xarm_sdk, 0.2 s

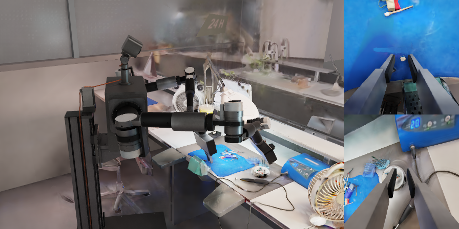R 734 -183 106, 52 33 -79, 21 -94 -25, 16. L 500 26 18, 29 8 -95, 24 -97 -1, 22. Base. Camera 57 -1515 861, 14 93 -34, 99 -15 0
right.set_servo_cartesian([734.2, -182.7, 105.5, -162.5, -33.9, 2.7])
right.set_gripper_position(167)
left.set_servo_cartesian([499.6, 25.6, 17.7, -179.5, -17.3, 13.6])
left.set_gripper_position(231)
base.move(0.0, 0.0, 0.0)

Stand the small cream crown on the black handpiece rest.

right.set_servo_cartesian([734.3, -182.7, 105.6, -162.5, -33.9, 2.7])
right.set_gripper_position(169)
left.set_servo_cartesian([499.6, 25.6, 17.6, -179.5, -17.3, 13.5])
left.set_gripper_position(36)
